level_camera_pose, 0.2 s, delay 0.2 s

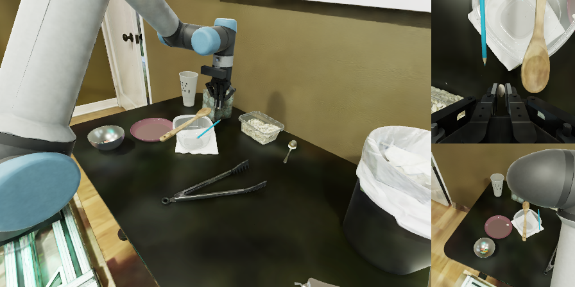R 41 356 804, 0 100 -1, -87 1 50, 10. Camera 501, 4 57 82, 100 -7 0
R510589451500600499413501550010

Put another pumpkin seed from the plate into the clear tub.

R541590459501600500401501515000
